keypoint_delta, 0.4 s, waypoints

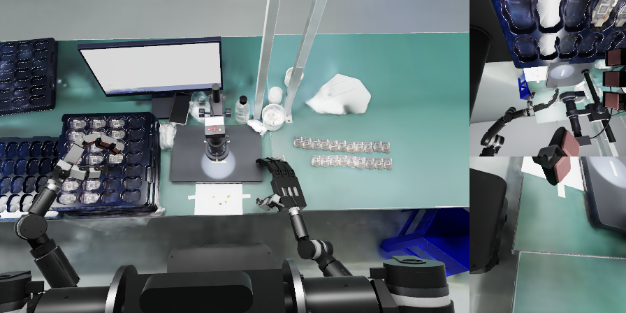R 133 1417 354, -93 14 35, 35 65 67, 117, tips -37 85 166, 68 209 226, 67 236 200, 63 257 170. L -422 1135 383, 87 -40 28, -16 -77 -61, 86, tips -26 -96 161, 0 -184 190, -5 -210 167, -5 -228 136. Camera 1466, 1 94 34, 100 -1 0

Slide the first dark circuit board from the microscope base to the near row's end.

R498500501500507497503504498t500500500m500500500r499500500 L500500500501504503500497497t501500500i500500500r500500500
